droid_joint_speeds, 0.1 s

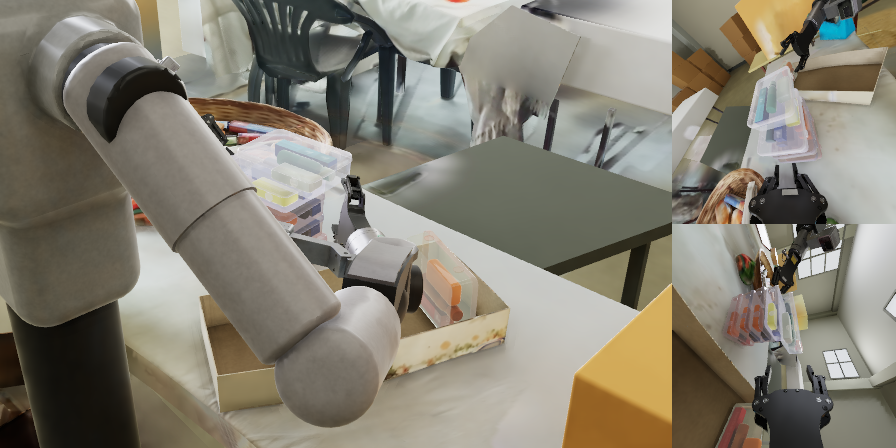R joints 11 53 -48 -97 -40 -25 -12, 407 -47 181, 50 86 -13, 26 0 97, 65. L joints 17 56 -1 -101 -2 -11 -50, 398 260 148, 47 -62 -63, -87 -18 -47, 23. Camera -326 -899 818, 55 66 -51, 76 -64 0

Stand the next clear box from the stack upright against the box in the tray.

[-0.08, -0.39, 0.03, 0.23, -1.22, 0.11, -0.76, 0.07, 0.00, 0.01, 0.00, 0.00, 0.01, 0.00, 0.00, 0.67]
